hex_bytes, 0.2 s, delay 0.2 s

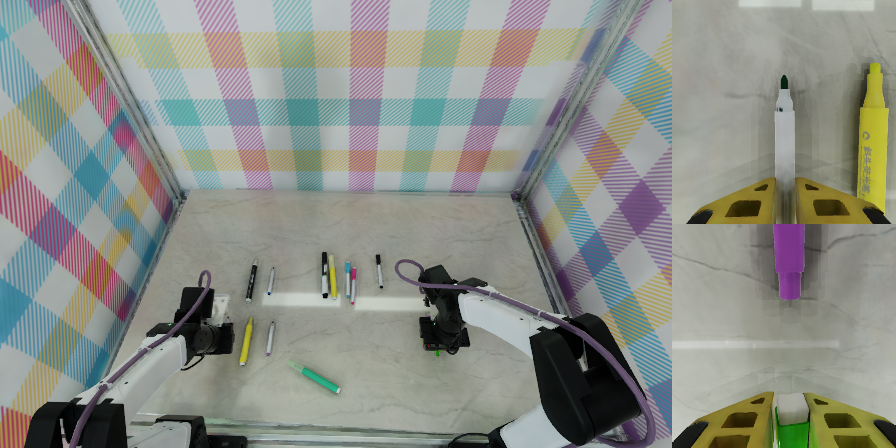R 222 839 306, -2 100 -1, 100 2 -2, 12. L -290 833 327, 2 93 38, 100 -1 -1, 8. Camera 868, -1 77 63, 100 2 0

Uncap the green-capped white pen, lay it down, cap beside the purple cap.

7FD80282C800800800FFF7E97FE8377F07FA7FEFFF
